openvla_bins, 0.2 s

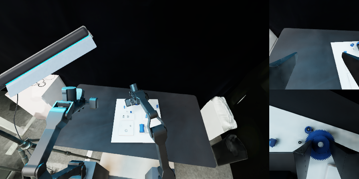R 16 100 963, -3 22 98, 95 -28 10, 29. L -297 62 704, 4 -17 98, 100 5 -3, 86. Camera 861, 1 -66 -75

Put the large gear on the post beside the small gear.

121 130 127 128 128 125 0 128 128 128 128 128 128 255
